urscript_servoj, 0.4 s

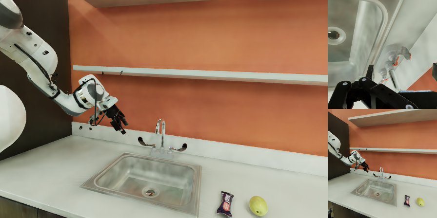R joints 61 48 -54 -106 6 152 89, 713 69 279, 38 -45 -81, 91 32 25, 88. Camera -81 -349 551, 96 25 -16, 26 -96 6
servoj([1.0626, 0.8408, -0.9507, -1.8572, 0.1073, 2.6506, 1.5583])
rq_move(0)

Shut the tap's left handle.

halt
